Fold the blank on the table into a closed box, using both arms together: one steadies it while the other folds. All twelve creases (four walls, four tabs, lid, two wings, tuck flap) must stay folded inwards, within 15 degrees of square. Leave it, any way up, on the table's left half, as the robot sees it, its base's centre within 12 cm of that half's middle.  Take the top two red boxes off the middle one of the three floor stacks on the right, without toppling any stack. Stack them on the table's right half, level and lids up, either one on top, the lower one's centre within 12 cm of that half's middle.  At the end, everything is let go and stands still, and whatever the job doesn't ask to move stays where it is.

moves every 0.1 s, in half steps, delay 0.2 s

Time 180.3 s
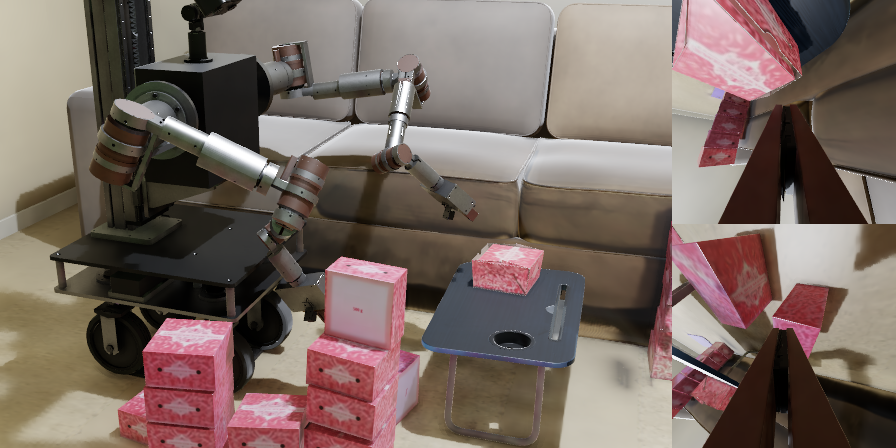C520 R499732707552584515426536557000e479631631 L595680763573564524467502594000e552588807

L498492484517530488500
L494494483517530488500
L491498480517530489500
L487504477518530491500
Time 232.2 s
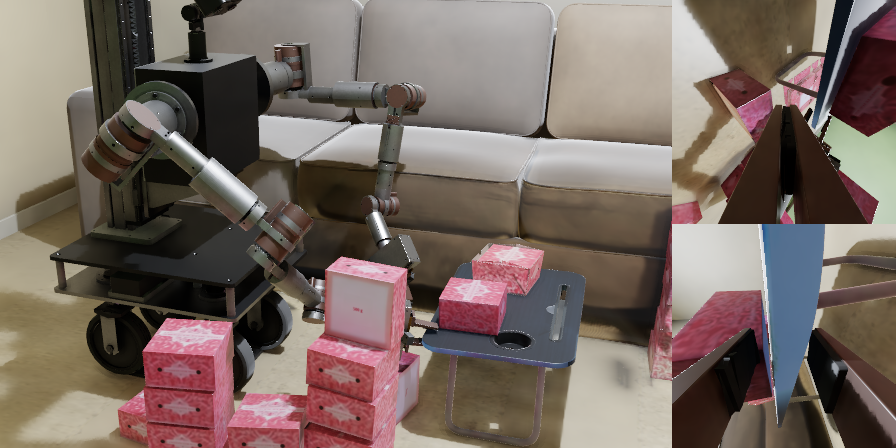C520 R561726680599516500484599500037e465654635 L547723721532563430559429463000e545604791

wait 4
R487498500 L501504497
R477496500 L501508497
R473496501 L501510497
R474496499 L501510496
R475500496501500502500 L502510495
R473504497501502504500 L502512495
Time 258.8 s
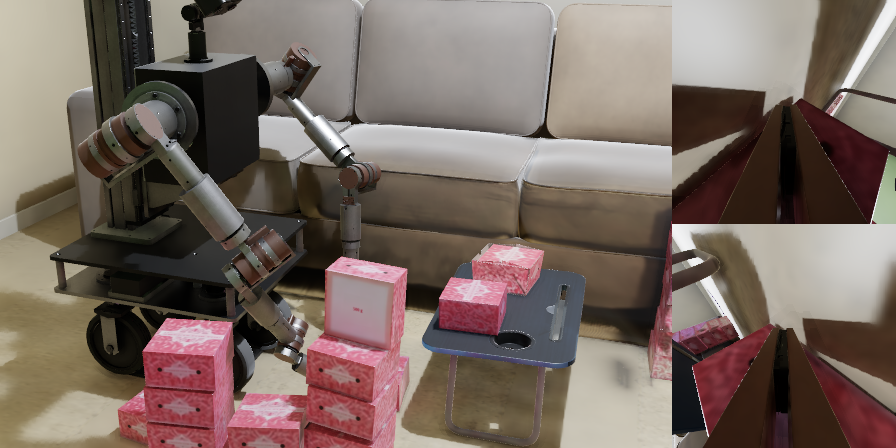C520 R530779686579559516439576523000e451668640 L541779726550559437561424477000e513662795

hold
hold
hold
hold
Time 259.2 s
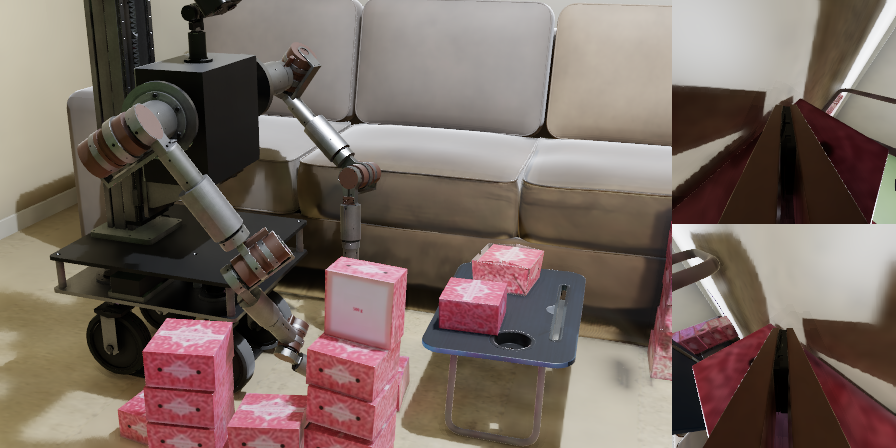C520 R530779686579559516439576523000e451668639 L541780726550559437561424477000e513661795

R499492504 L499492496
R498486507 L497486497
R498474507503498503500 L495474498501502502500
R498464507 L496464499
R503452503 L499452498501502502500
R502446506501500504500 L498448501
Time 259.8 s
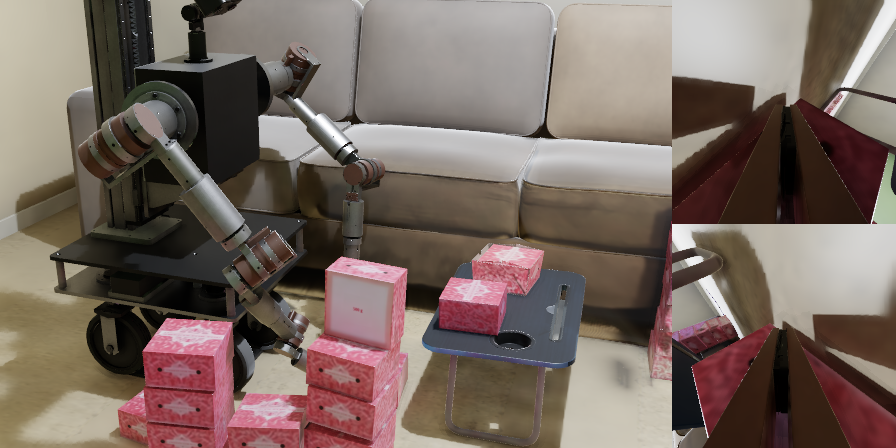C520 R529774686578560516438575523000e454665633 L540775727549560437562425477000e518656793

R504442505 L502442499501500502500
R506438504 L502440499
R506438504503500501500 L502438499501500504500
R506438504 L502438499
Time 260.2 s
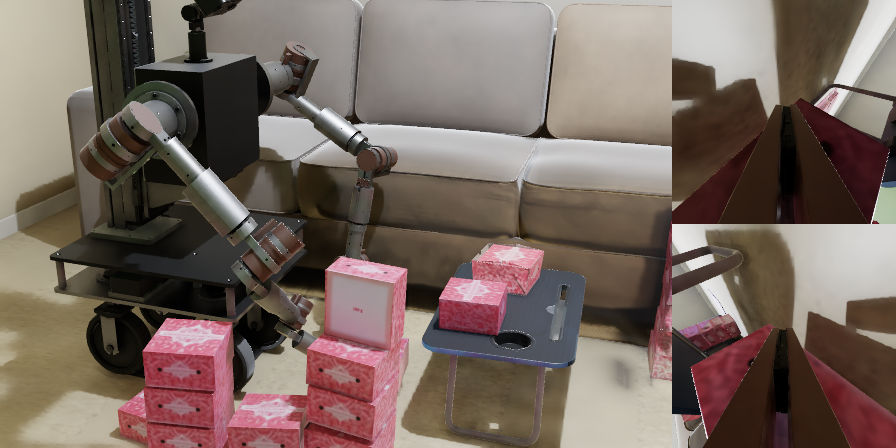C520 R529762687577562516436573523000e460658624 L540763727548561437563426476000e527645791

R506438504501500502500 L504438499
R504438505 L502440499499500503500
R506464504 L501464497
R505490502 L501490496e500486487
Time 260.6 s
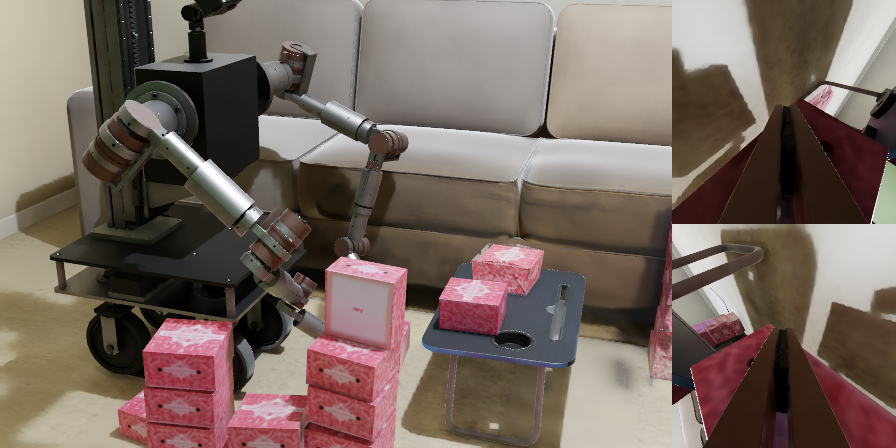C520 R529749687576563516435572524000e465651619 L541750728547563438565428476000e533635790

Le493494487
R499498504
R499498504
hold
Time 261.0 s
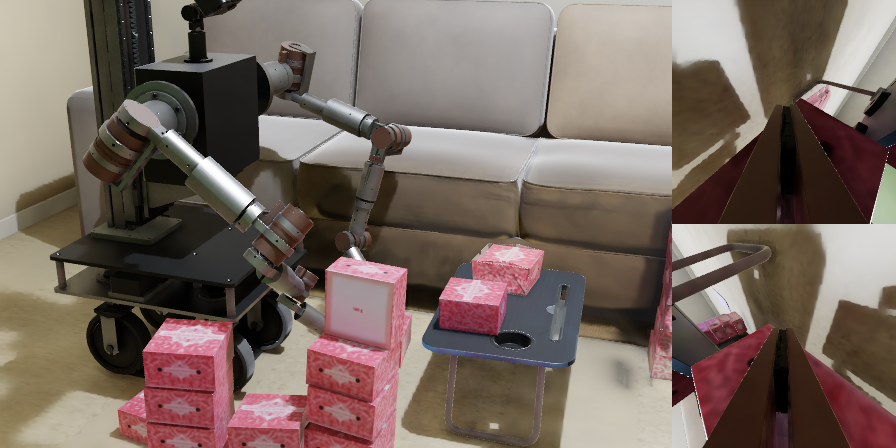C520 R530748687576563516435572524000e466648617 L541749728547563438565428476000e535630789

R501498504
R499500504
R504470505 L504470499
R508438506 L506440500500502500500
R513428506 L511430500499504498500
R512430509 L511430500
R512430509501502497500 L511430500e514432491
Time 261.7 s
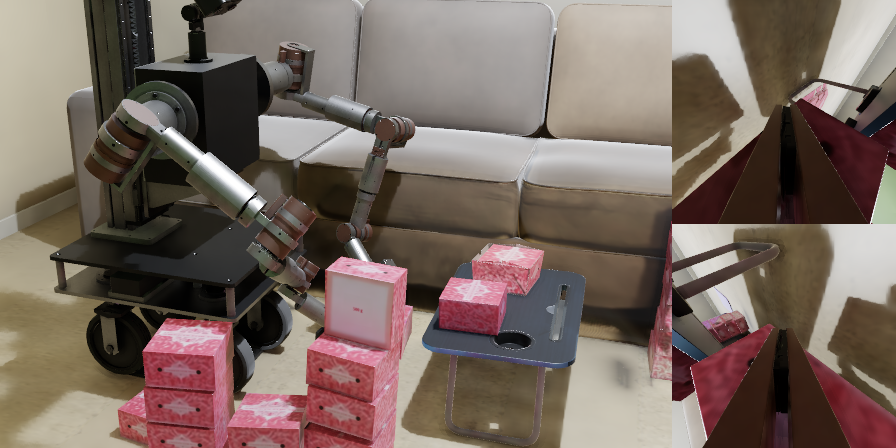C520 R530739688576563516435572524000e469643615 L542739728546563437564428475000e538622789

R511428507 L510430499e510430488
R513430506e532436501 L512432498499502498500
R517430505e534430507 L514432497
R521432505 L520434495499502498500
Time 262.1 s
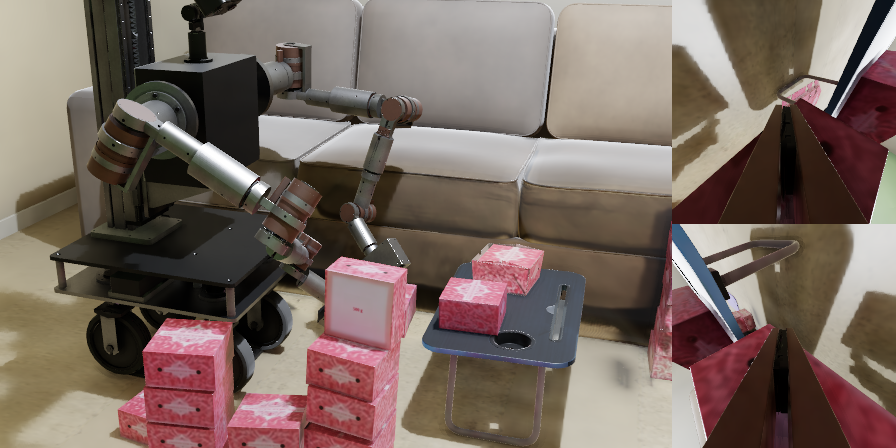C520 R532724688576563516435572525000e474633613 L545724729546562437564427475000e542608789

R525434504501500496500 L523436494
R526436501 L523438494
R525438499e519434506 L523438494497502497500e501436502
R526436501e520428510 L523436494e496436501
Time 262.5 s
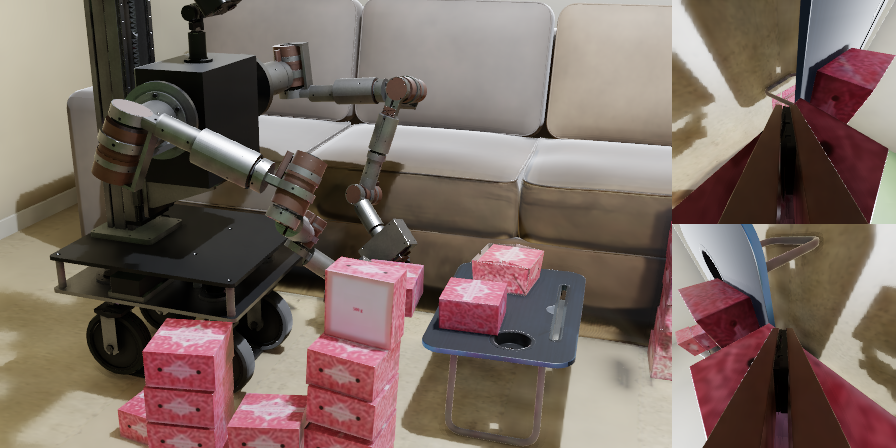C520 R537711688577562515436573525000e479620613 L549711728547562437563427474000e544595791

R526434501499500496500 L523438494
R516460503 L513464493
R506488504 L502488495
R499498504 L499498496
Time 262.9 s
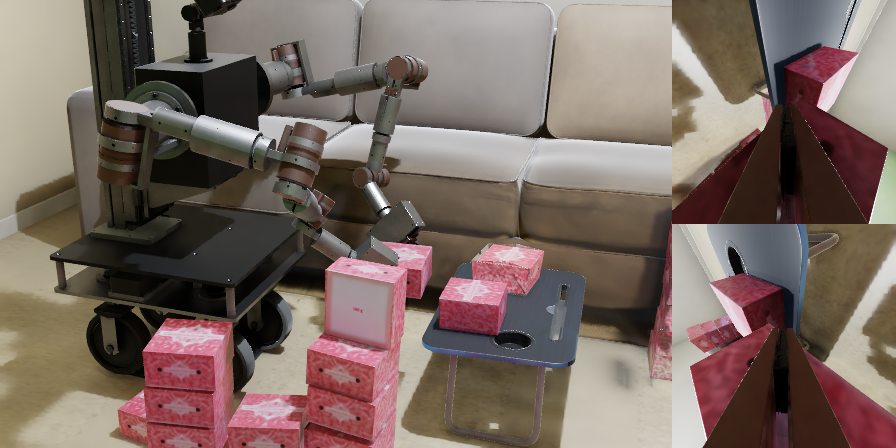C520 R541700687578561514438574525000e481610613 L554700728547560436561425475000e545585792

R499498504
R501498504
R501498504
R499498504
R500498506
R520484497 L517484489
R538468488 L536470483
R536470489 L534472483
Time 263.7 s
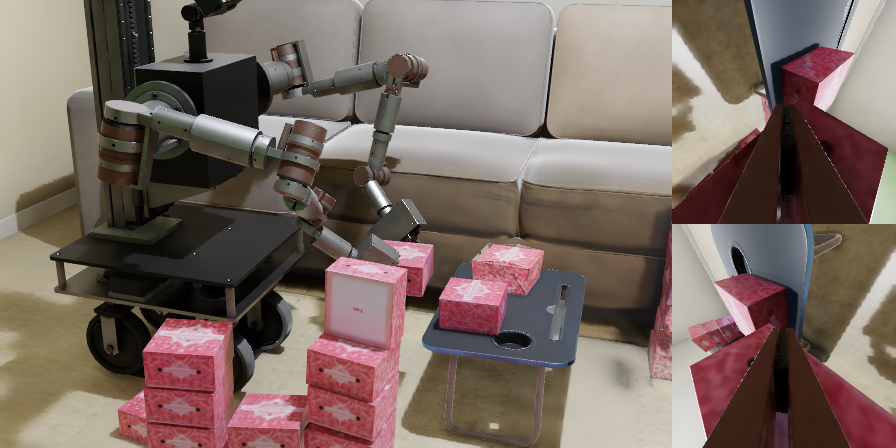C520 R542699687578561515437574525000e482608613 L555699727547561436562426474000e545582793

R527480492e507462513 L525480487
R523484494502502499500e508462516 L521484488
R526482495 L521484488
R515490499 L514490493
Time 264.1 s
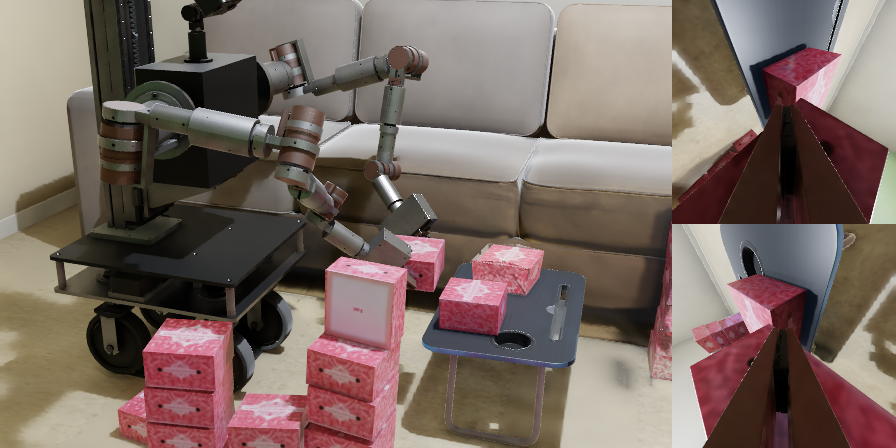C520 R549694684578561514438574525000e482602613 L562694725547560436562425475000e546578795

R516494496 L514496493e495494493
R524496496e504480511 L521496488e495496493
R528494494e505476515 L525494487
R526494495 L523496487
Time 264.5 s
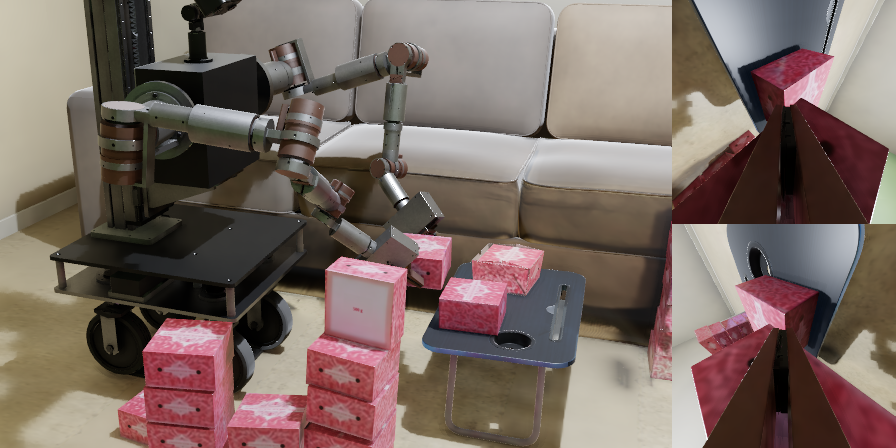C520 R553693683578561514438574526000e483598614 L566693723547561436562426475000e546577796

R520496495 L519496489
R521496494 L519498489
R526498495 L523498487
R525498493e504482516 L523498487
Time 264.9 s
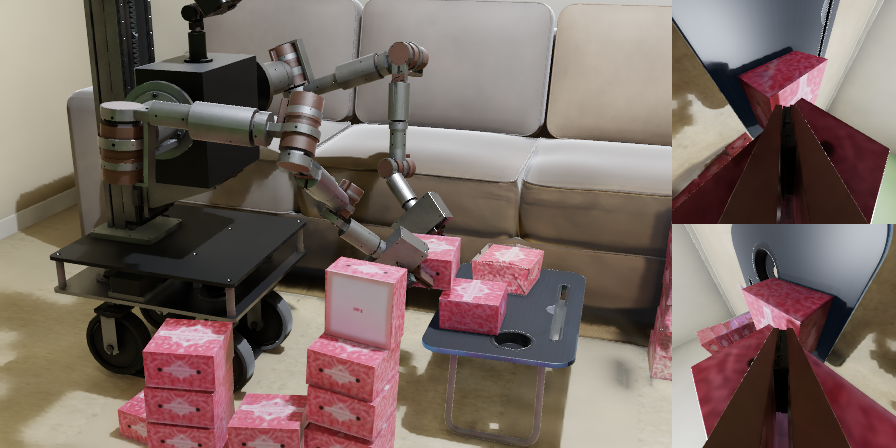C520 R558693681578561514438574526000e483595615 L571693721547561436562426475000e546576797

R525496493e505478520 L523498487
R522496496 L521498488
R522498496 L522498490
R525498493 L524498489e498502494
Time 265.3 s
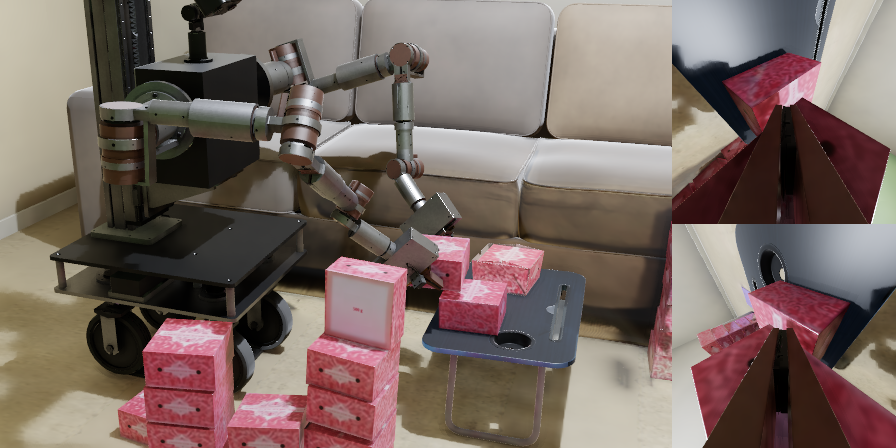C520 R564692679578561514438574526000e484593617 L576693719547560436562425475000e547577798

R525498493 L523498487e498502494
R525498493e504486518 L523496487
R522498496e506484521 L521498488
R522498496 L521500488
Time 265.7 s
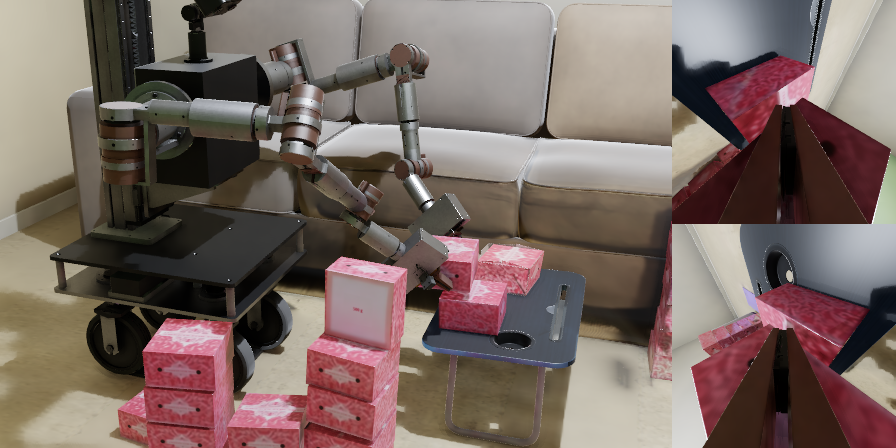C520 R569692677578561514438574526000e484593618 L581693717547561436562426475000e547578798

R523500494 L524502489
R525500493 L524502489
R522502496 L519502489
R515502499e505492520 L514500491
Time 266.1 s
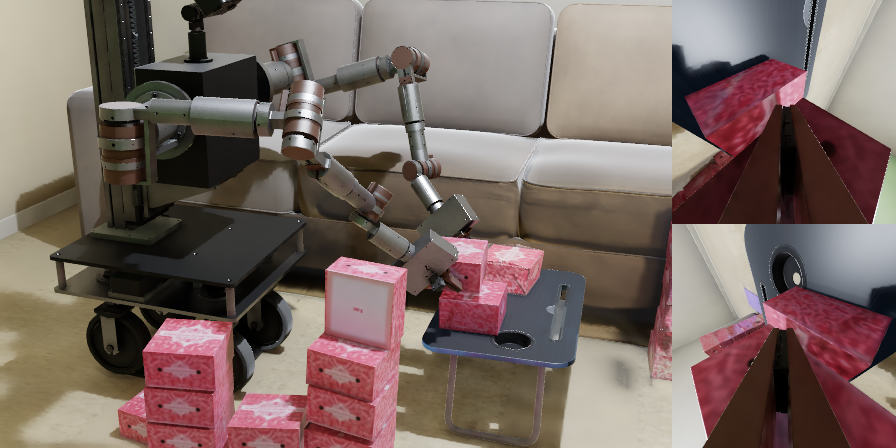C520 R574692675578560514438574526000e485591621 L587693715547560435562425475000e548580800

R513502500e504490522 L513500493
R516502498 L516502492
R516502496 L514504491
R513502500 L512502492e498508494
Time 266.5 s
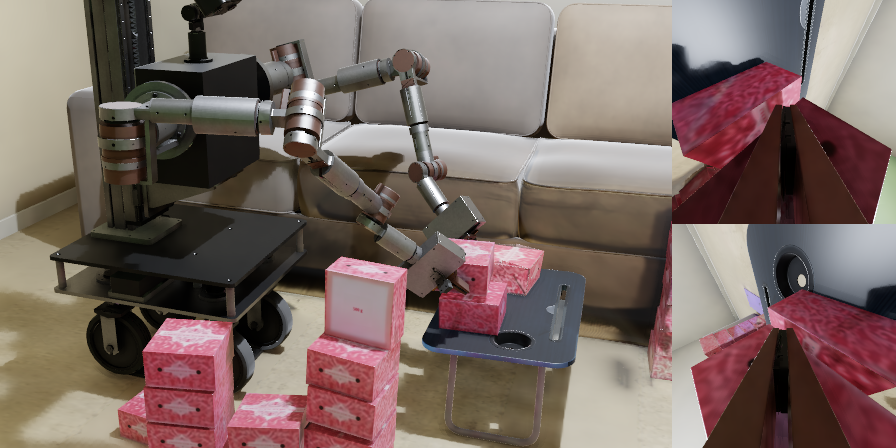C520 R578693673578560514438574526000e485591624 L590693713547560435562425475000e549582800

R511502500 L513502493
R511502500 L511502494
R509502501 L507500495
R507502502e504496516 L507500495
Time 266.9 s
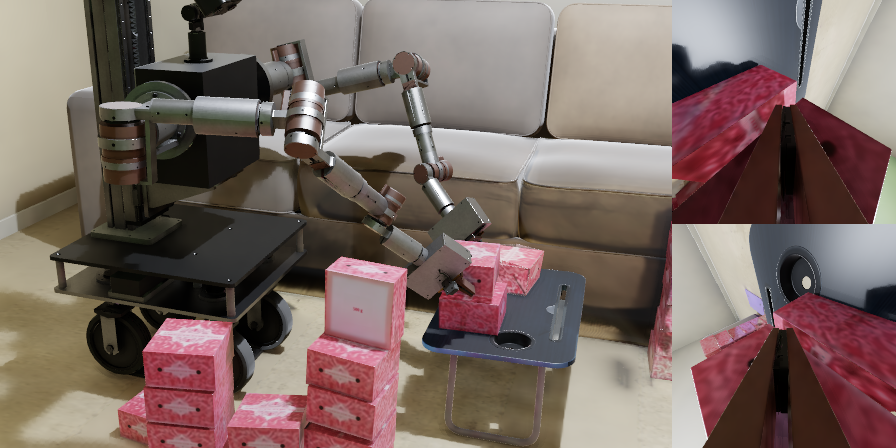C520 R581693672578560514438574526000e485591625 L593694712547560435561425475000e549584800

R507502502e504494516 L507502495
R507500502 L507502495
R507500502 L506500494
R505502502 L504500494
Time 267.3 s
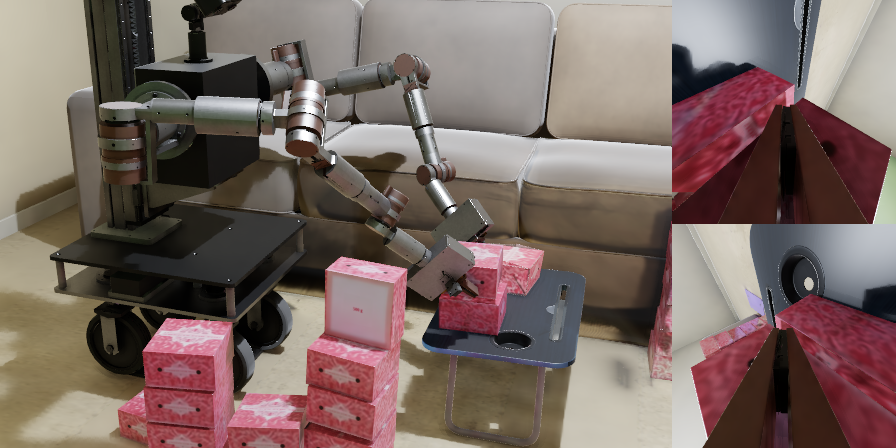C520 R582694672578560514438574526000e486591627 L595694712547560435561425475000e550585801

R505502502 L503500497
R505500502 L505500496
R503500501 L504500494
R503500503 L503500497
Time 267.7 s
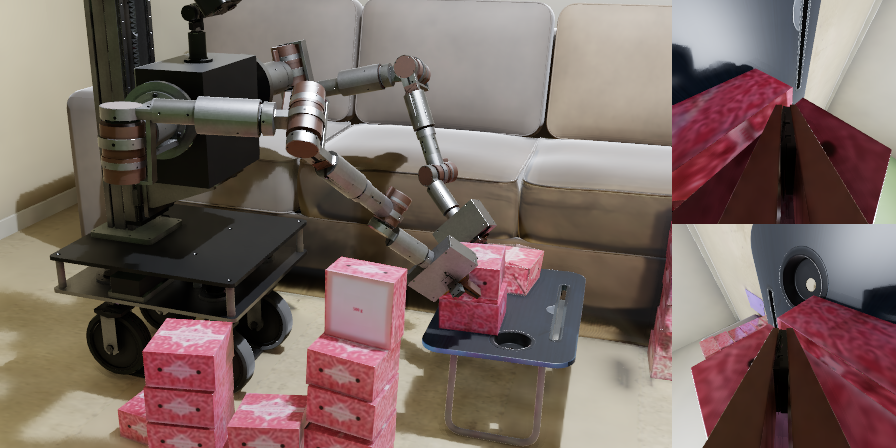C520 R584694671579560514438574526000e486592627 L596695711547560435562425475000e550586801

R505500502 L501500497
R505500502 L503500497
R503502503 L503500497
R503502503 L502502495
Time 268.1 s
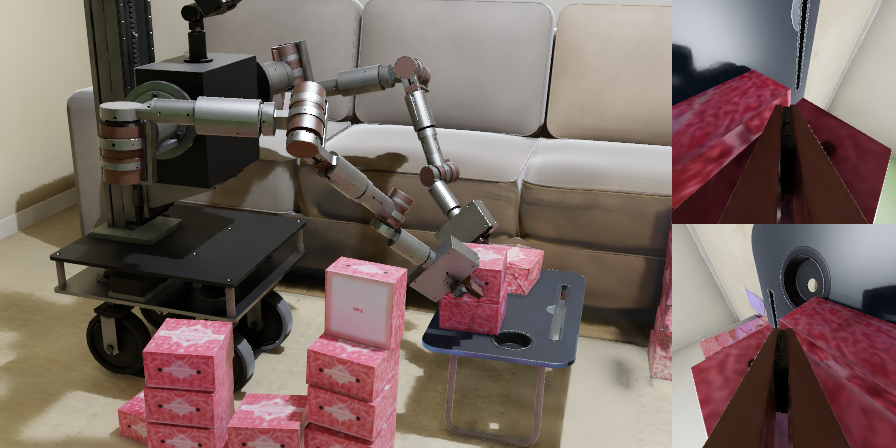C520 R585694671578560514438574526000e486592628 L597695711547560435562425475000e550587802

R503500503 L502500495
R503500503 L503500497
R503500503 L503500497
R503500503 L503500497
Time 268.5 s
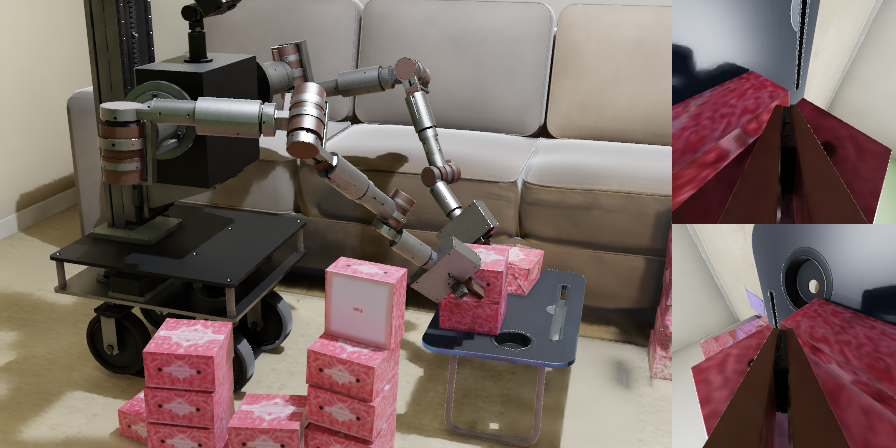C520 R585695670579560514438574526000e486592628 L598695711547560435562425475000e550588802

hold
hold
hold
hold
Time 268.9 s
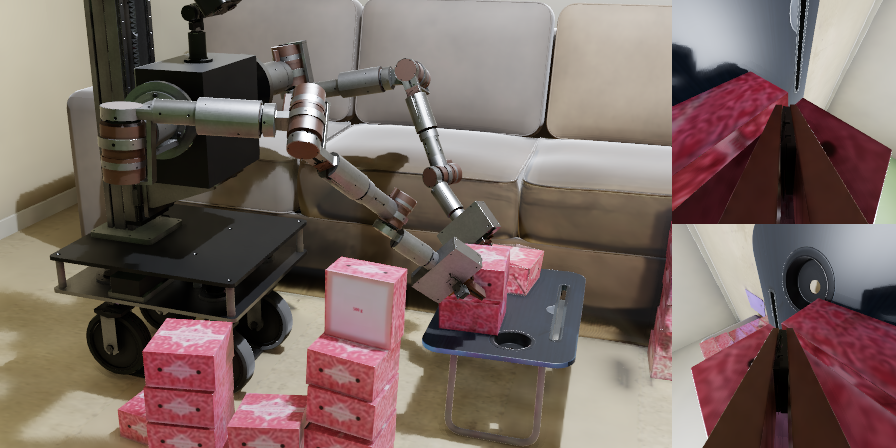C520 R586695670578560514438574526000e486593629 L598695711547560435562425475000e550589802

hold
hold
R499500504
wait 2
R501502504 L499502496
R501506504 L499506498499498498500
R499506503 L499506498
R497506503 L497506499
R499504503 L497504499
R499504503 L499502498
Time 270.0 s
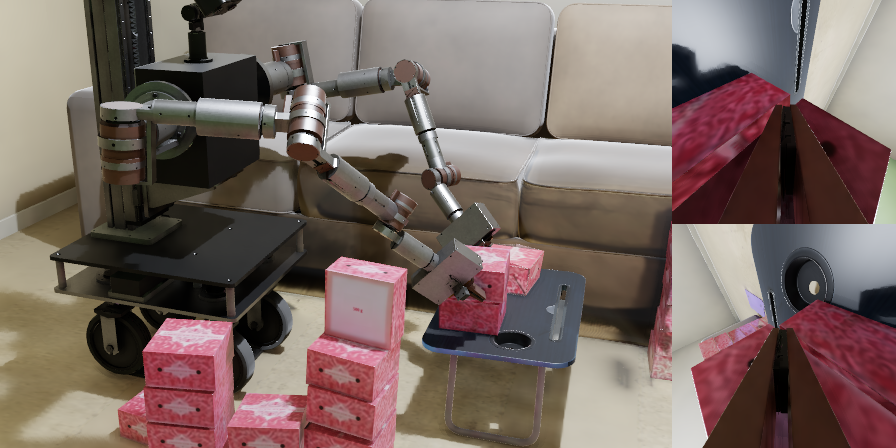C520 R586696670579560514438574526000e486594629 L598697711548560436561425476000e550589801

R499504504e501498510 L499502498
R499504504e502498512 L499504498
R499504503 L499504498
R501504502498498501500 L499504498
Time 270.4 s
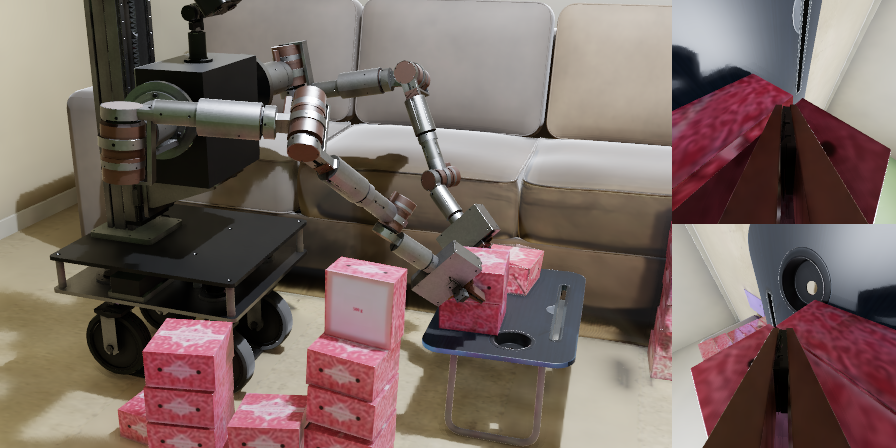C520 R586697670578560514438574526000e486594630 L598698711548560436561425476000e550590801

R499504504 L499504498
R499502503
R501502502 L497502499
R501504504 L499504498
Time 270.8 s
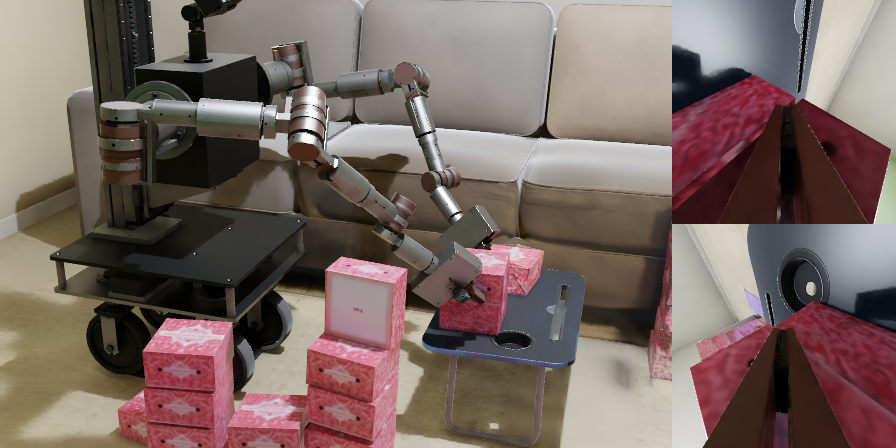C520 R586697670578561514438574525000e487594630 L598698711548560436561425475000e550591801

R499506504 L499504498
R499504503 L499502498
hold
hold
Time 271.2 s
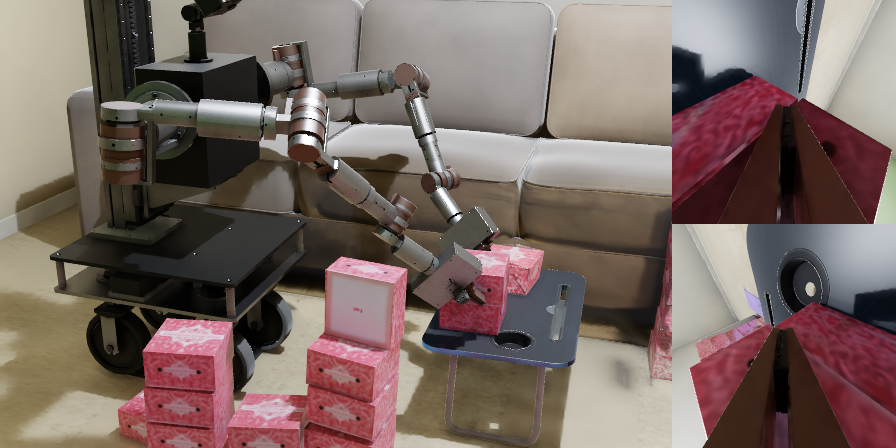C520 R586698670578560515438575524000e487595630 L599699711548560436561425476000e550592801

R499500504
R499500504
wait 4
R499502503 L500502500
R498502501 L501506502
R497502497 L502504506
R495500493 L503500508
R492496490 L500494513
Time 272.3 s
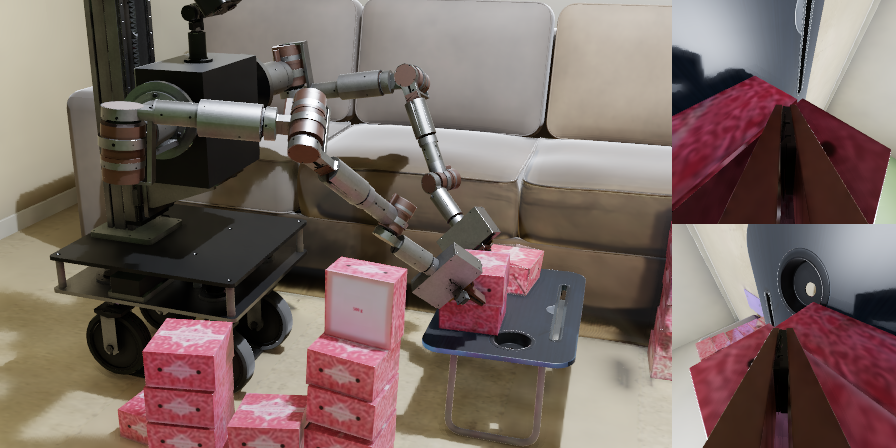C520 R586698670578560515438575524000e486595630 L599699711548559435561424476000e550592801

R488490485 L499488520
R469472490500502500514 L484470527500500500514
R454454497500502500510 L472454534500500500510
R448440504502500499512 L460444538500500500512
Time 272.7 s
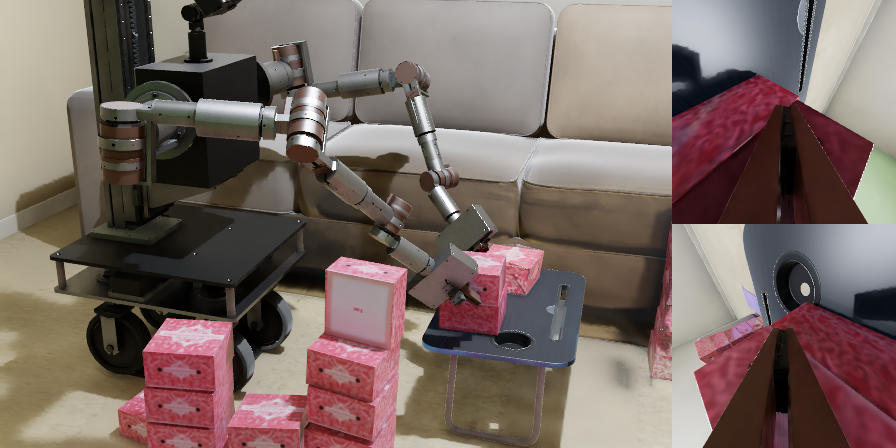C520 R581697669578561515437574524008e485591625 L595696714547559434561425475008e550587803

R446432502501500497509 L455436540500500500509e484412502
R446428502500500500514 L458428536500500500514e478408504
R447426506500498500512 L465428538502500499511
R455422504499500498514 L462424535500500500514
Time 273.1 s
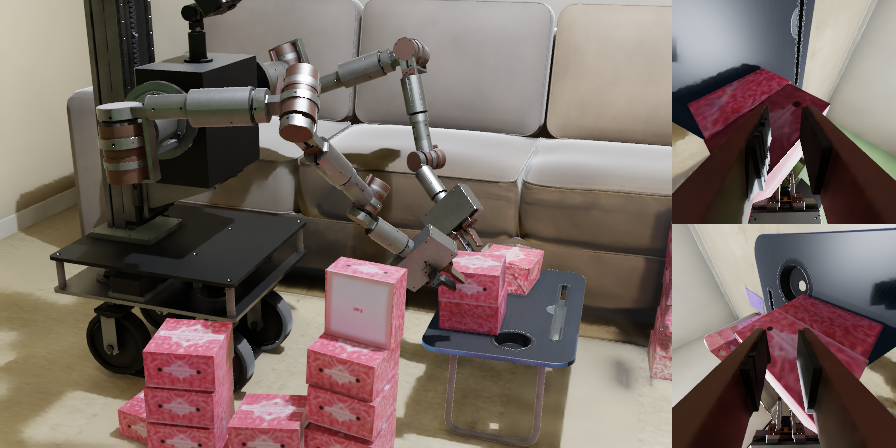C520 R569683670578561516437574524029e482578619 L586683722547559434561425475029e548570806

R453422504499500498511 L460426536500500500511
R472454506 L480456520
R496486501 L498490505
Le495498493
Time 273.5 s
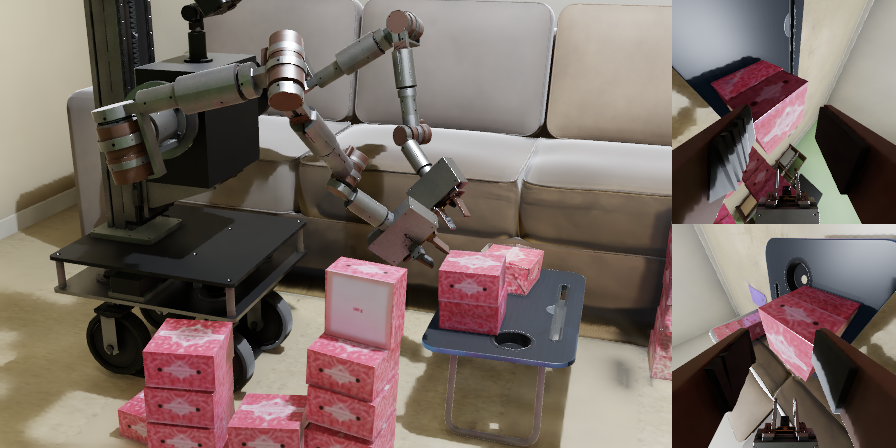C520 R560669672578560516438575524043e479566616 L579669728547559434560424475043e545557809

Le495498491
hold
hold
hold
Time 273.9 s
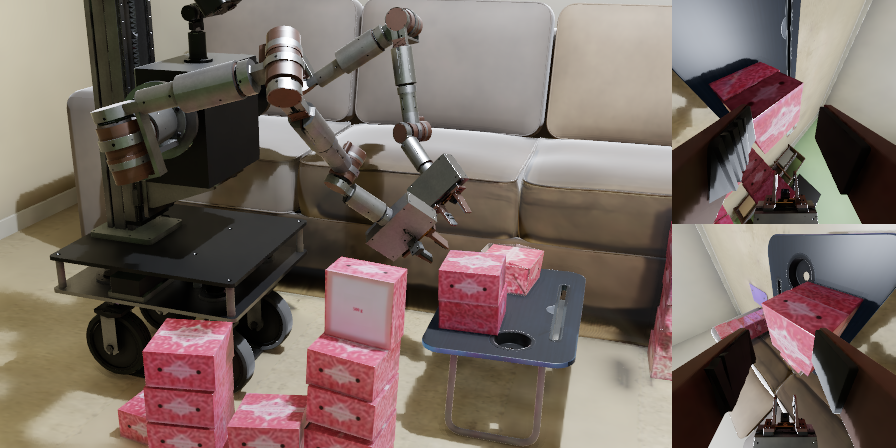C520 R560669672578560516438575524043e478565616 L580669729547559435561425476043e544555809

hold
hold
hold
hold
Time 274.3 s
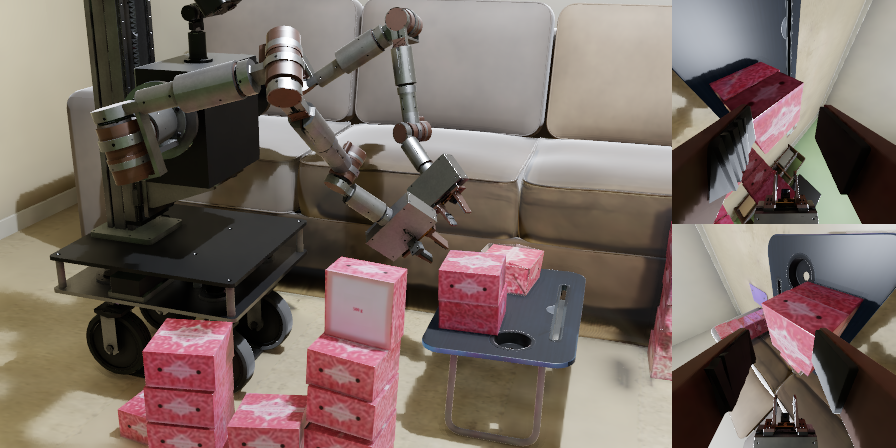C520 R560669672578560516438575524043e478565616 L580670729547559435561425476043e544555809

hold
hold
hold
hold
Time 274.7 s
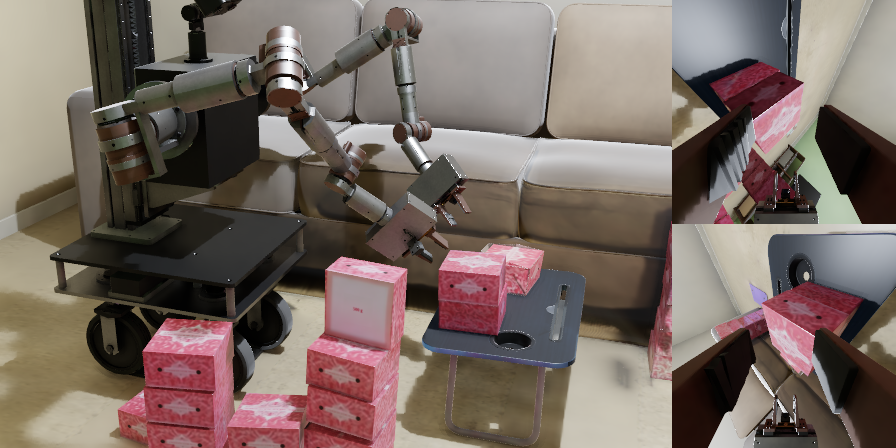C520 R560669672578560516438575524043e478565616 L580670729547559435561425476043e544555809

hold
hold
hold
hold
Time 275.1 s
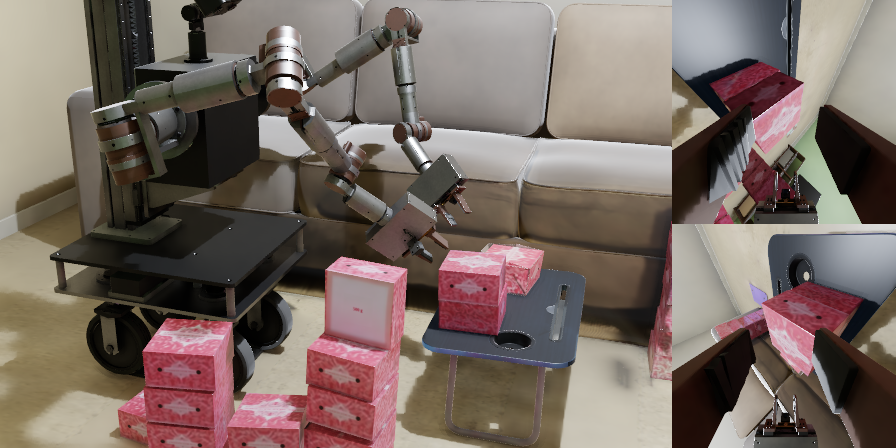C520 R560669672578560516438575524043e478565616 L580670729547559435561425476043e544555809

done
